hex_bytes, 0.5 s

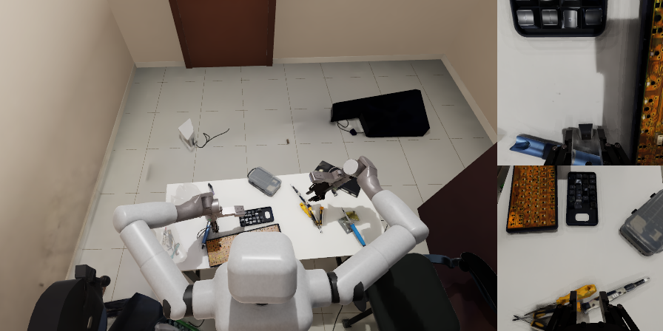R 257 1165 575, -61 79 -10, -16 1 99, 28. L -190 1280 471, -1 100 1, 19 1 -98, 30. Camera 1296, -2 84 54, 100 2 0

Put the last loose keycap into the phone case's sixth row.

8008008008008008009887FD7F68047F68167FCDFE
